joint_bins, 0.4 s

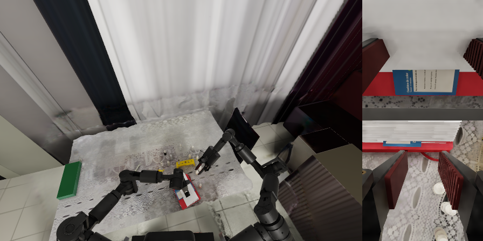R joints -50 47 78 -89 95 100 -67, 433 -167 145, -23 49 -84, 91 42 0, 34. L joints 9 98 -24 -72 -67 89 -32, 335 -58 33, 4 -10 -99, -91 -42 0, 73. Camera -74 -48 1244, 68 0 -73, -4 -100 -3

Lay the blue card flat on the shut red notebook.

128 128 128 128 128 128 128 107 127 128 129 128 128 128 130 255
